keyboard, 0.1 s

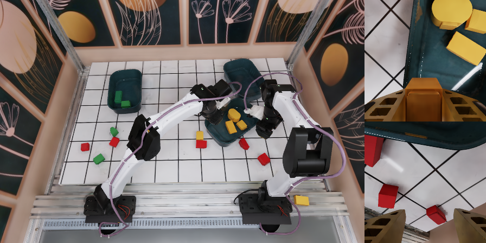R 338 847 438, 20 98 -6, 65 -9 75, 51. L 113 856 511, 22 94 24, 71 1 -70, 30. Camera 956, -2 87 50, 100 2 0

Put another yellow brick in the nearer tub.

R> d23 f6 s11 k4 q7 l1 z6 L> d8 f17 s2 e1 x30
